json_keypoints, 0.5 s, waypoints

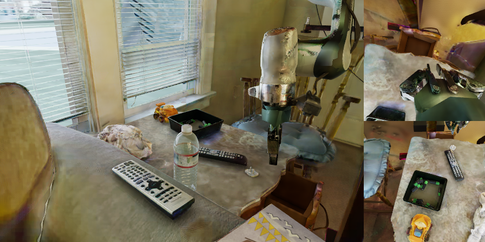R 334 131 76, -14 5 -99, -16 98 7, 28. Camera 222 786 449, 50 -77 -40, -83 -55 2
{"arm": {"points": [351.1, 125.2, 195.0, 338.1, 107.4, 74.6, 330.5, 154.6, 78.0]}}

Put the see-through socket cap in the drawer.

{"arm": {"points": [375.3, 118.5, 206.4, 363.5, 97.8, 86.3, 377.0, 143.8, 86.6]}}
